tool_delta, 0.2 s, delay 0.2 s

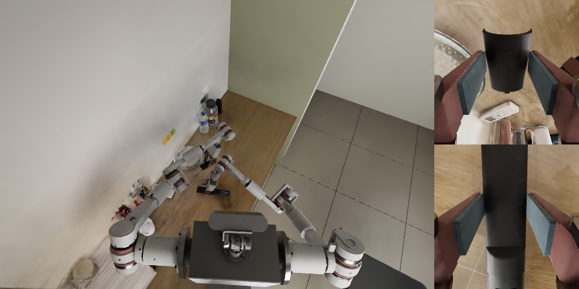R -70 1317 536, -23 97 4, 17 0 99, 40. L -71 1251 681, -29 94 -18, 51 0 -86, 40. Camera 1366, -1 84 55, 100 1 0

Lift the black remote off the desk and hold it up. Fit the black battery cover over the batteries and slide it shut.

R501500497500501500460 L498500492500501500460
